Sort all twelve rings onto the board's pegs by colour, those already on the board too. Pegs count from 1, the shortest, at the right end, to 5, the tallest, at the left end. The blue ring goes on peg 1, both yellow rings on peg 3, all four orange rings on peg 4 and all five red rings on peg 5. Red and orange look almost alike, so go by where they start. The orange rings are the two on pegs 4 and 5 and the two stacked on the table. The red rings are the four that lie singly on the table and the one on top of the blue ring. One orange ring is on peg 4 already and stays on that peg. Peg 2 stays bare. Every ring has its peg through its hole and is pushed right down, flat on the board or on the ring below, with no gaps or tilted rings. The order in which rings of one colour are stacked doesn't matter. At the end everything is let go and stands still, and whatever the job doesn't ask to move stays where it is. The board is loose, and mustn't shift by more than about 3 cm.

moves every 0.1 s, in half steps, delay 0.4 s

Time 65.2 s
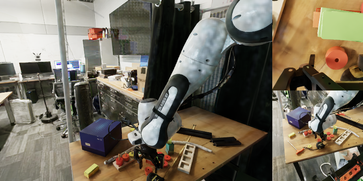C514 R510633386501600500589500455069e569482337

hold
hold
hold
R498502500498500500460
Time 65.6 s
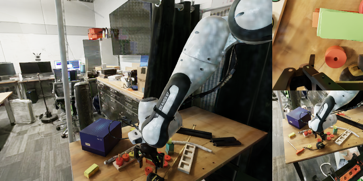C514 R510632385500600500589500455069e570481337

R498502500498500500460
R498502500498500500460
R498502500498500500464
R498500500498500500473
R498500500500500500482
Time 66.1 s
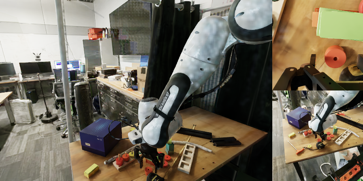C514 R510632385500600500589500455057e570481337

R498480500498500500486
R496460499498500500486
R488424498500504500486
R478394497500506502490
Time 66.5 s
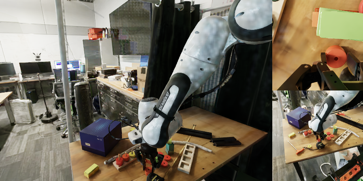C514 R510632385500600500589500455035e570481336

R446398523500522502490
R418414548500536502490
R395448570500546502490
R384480584498548502490
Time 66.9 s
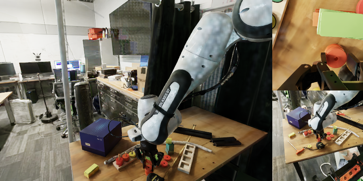C514 R510628386501600500589499454035e571479335

R388512585496546499490
R394534584496542499490
R414548568496534499490
R432554553498528500490
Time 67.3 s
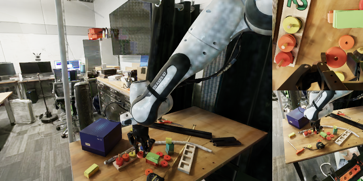C514 R500613392500600501580501440035e573477332

R452552535498518500490
R469546520498512500490
R479530512498506500490
R484518509
